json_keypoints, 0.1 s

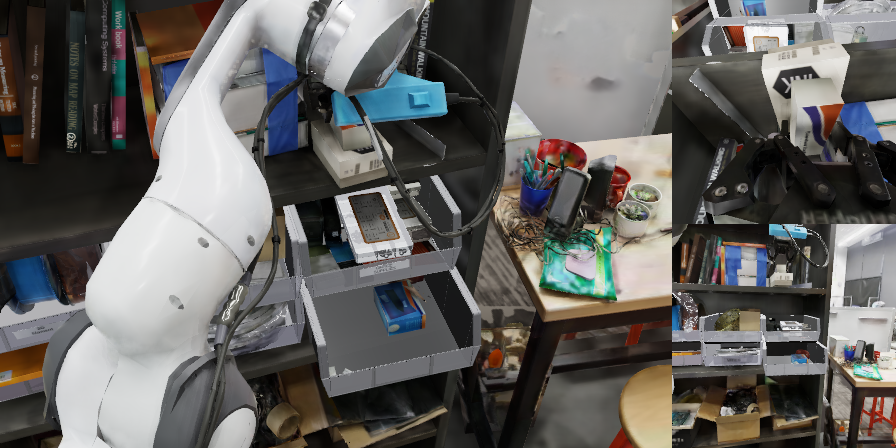R 622 42 471, 33 33 -88, -62 78 5, 55. Camera -135 -309 1013, 67 33 -67, 44 -90 0
{"arm": {"points": [582.3, 2.9, 577.2, 645.7, 13.1, 469.1, 598.8, 71.6, 473.2]}}

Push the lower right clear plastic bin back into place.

{"arm": {"points": [581.3, 3.3, 584.5, 645.7, 13.6, 477.1, 599.5, 72.1, 480.9]}}
